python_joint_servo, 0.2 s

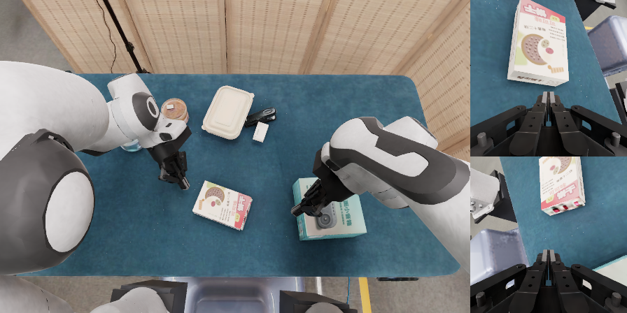R joints 6 -9 -8 -155 34 116 -134, 293 -149 148, -36 53 -77, 78 -28 -56, 1. L joints -1 18 2 -133 -26 112 72, 359 172 75, -55 -41 -73, -84 23 50, 1. Camera 148 10 847, 37 2 -93, 8 -100 1
right.servo_j([0.104, -0.159, -0.138, -2.711, 0.595, 2.027, -2.334])
right.gripper.move(0.001)
left.servo_j([-0.010, 0.320, 0.038, -2.323, -0.454, 1.947, 1.251])
left.gripper.move(0.001)

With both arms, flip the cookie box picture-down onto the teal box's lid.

right.servo_j([0.152, 0.045, -0.101, -2.570, 0.685, 1.980, -2.341])
right.gripper.move(0.000)
left.servo_j([-0.013, 0.316, 0.041, -2.323, -0.452, 1.945, 1.247])
left.gripper.move(0.000)
